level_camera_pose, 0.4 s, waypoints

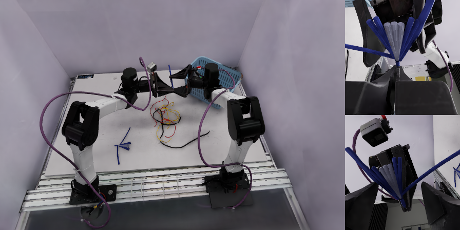R -8 607 601, -95 10 30, 4 98 -21, 72. L -14 606 562, 99 1 17, 4 -98 -17, 3. Camera 864, -1 82 57, 100 1 0
R498652400405510530504598479072 L497652390599501517504402483003

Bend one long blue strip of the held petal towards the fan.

R498650400406516529506595469068 L497651390599501516504402482000
